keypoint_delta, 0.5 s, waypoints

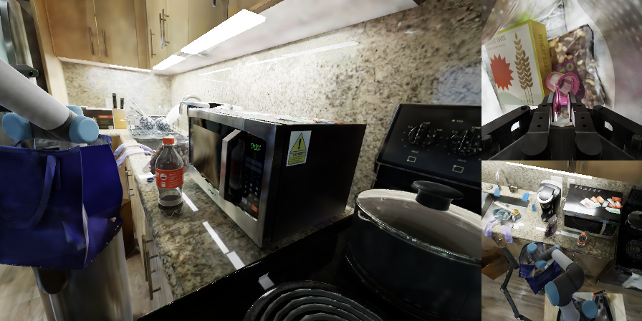R -584 349 667, -4 100 0, 25 1 97, 16. Camera 319, 2 28 96, 100 -7 0

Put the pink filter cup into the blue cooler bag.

R500503500503499511497499489
